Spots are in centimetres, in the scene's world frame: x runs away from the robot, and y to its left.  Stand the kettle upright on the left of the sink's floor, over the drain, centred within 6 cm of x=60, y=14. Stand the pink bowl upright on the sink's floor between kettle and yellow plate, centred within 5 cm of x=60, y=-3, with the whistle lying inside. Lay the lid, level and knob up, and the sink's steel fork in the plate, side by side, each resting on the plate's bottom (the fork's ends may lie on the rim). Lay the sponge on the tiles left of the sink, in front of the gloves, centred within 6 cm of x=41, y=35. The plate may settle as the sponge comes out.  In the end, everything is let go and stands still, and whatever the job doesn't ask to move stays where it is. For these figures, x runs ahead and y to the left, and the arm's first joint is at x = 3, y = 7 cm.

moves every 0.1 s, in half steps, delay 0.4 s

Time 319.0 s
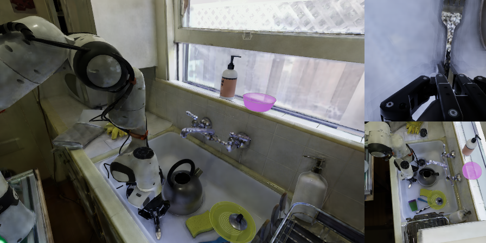C527 R473679370508600494597494524011e444513367

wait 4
R501486503
R499474504
R499444504
R494418506
R488408504
R483404503
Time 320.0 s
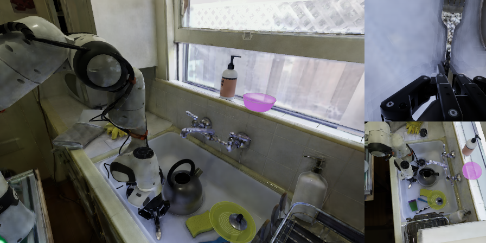C527 R474678370508599494597493524011e444513368

R480428501
R481452497
R480474494
R484488492
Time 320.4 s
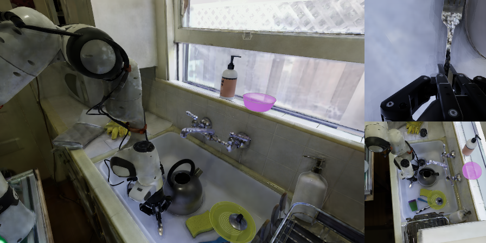C527 R476671370510599493597492524011e440507369

R486492493
R488492497
R491492499
R494492501
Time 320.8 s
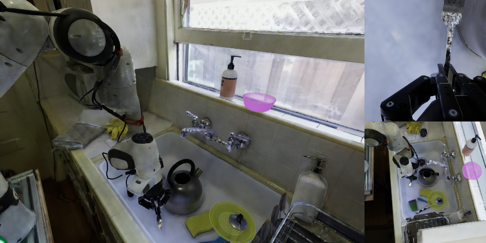C527 R475664371510599494597492525011e436500370

R499492502
R499496502
hold
hold
